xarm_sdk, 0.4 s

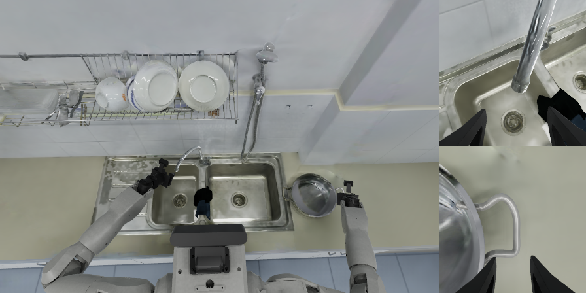R 460 -752 147, 42 -35 -84, -22 -94 28, 32. L 571 222 269, 64 -37 -68, -46 -89 5, 57. Camera 44 -11 1518, 48 -3 -88, -2 -100 2
right.set_servo_cartesian([459.8, -752.2, 146.8, 161.8, -28.2, -4.4])
right.set_gripper_position(299)
left.set_servo_cartesian([571.2, 221.8, 268.6, 175.8, -47.0, -24.2])
left.set_gripper_position(538)

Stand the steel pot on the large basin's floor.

right.set_servo_cartesian([474.0, -765.6, 121.7, 161.7, -28.1, -3.8])
right.set_gripper_position(305)
left.set_servo_cartesian([555.1, 183.4, 264.2, 172.3, -42.9, -20.4])
left.set_gripper_position(539)
